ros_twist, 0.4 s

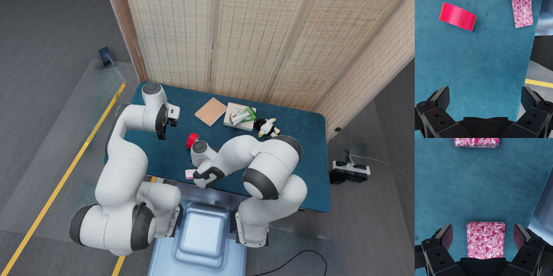R 228 61 61, 1 -1 -100, -98 -18 0, 72. L 334 253 314, 1 1 -100, -100 0 -1, 85. Camera -169 12 1244, 46 2 -89, 9 -100 2

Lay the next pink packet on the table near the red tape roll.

right_twist: {linear: {x: 0.036, y: -0.138, z: 0.018}, angular: {x: 0.01, y: 0.00, z: 0.03}}
right_gripper: {position: 0.072}
left_twist: {linear: {x: 0.000, y: 0.000, z: 0.000}, angular: {x: 0.00, y: 0.00, z: 0.00}}
left_gripper: {position: 0.085}
